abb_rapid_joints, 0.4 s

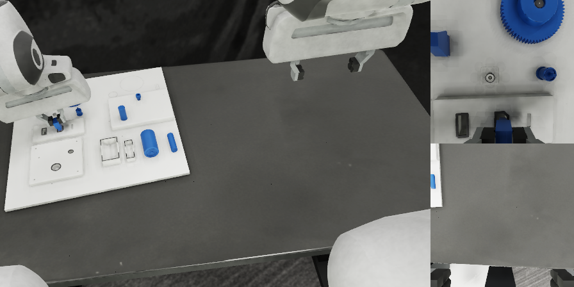R joints 0 -38 1 -158 0 120 45, 334 -242 320, 1 -2 -100, 2 -100 2, 78. L joints 9 36 -7 -114 -6 147 49, 588 264 46, -5 -13 -99, 9 -99 13, 11. Camera -122 5 700, 66 -11 -75, -17 -99 0
T_ROB_R: MoveAbsJ [0.4,-38.3,1.0,-157.9,-0.4,120.3,45.3], vmax, fine, tool0;
T_ROB_R: g_MoveTo 78.0;
T_ROB_L: MoveAbsJ [9.4,36.3,-7.1,-114.5,-5.9,147.1,48.9], vmax, fine, tool0;
T_ROB_L: g_MoveTo 11.4;

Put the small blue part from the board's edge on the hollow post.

T_ROB_L: MoveAbsJ [9.2,37.0,-7.0,-114.4,-5.8,147.5,49.0], vmax, fine, tool0;
T_ROB_L: g_MoveTo 7.0;
